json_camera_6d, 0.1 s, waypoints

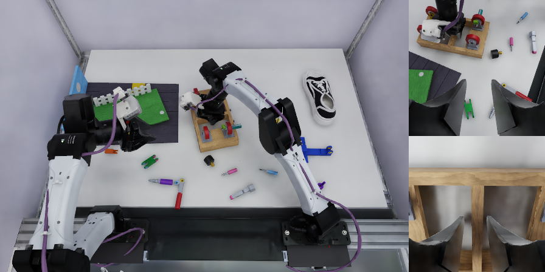R 22 -64 1101, -40 54 74, -22 -84 49, 32. L -151 -13 816, 86 -19 48, 43 79 -44, 35. Camera 955, -2 -48 -88
{"right": {"position": [0.022, -0.064, 1.101], "rotation": [-0.891, -0.035, -0.454, -0.218, -0.842, 0.494], "gripper": 0.032}, "left": {"position": [-0.151, -0.013, 0.816], "rotation": [0.289, -0.584, -0.758, 0.425, 0.788, -0.445], "gripper": 0.035}}

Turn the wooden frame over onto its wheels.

{"right": {"position": [0.021, -0.069, 1.094], "rotation": [-0.889, -0.043, -0.455, -0.206, -0.851, 0.483], "gripper": 0.032}, "left": {"position": [-0.151, -0.013, 0.816], "rotation": [0.293, -0.585, -0.757, 0.417, 0.790, -0.449], "gripper": 0.035}}
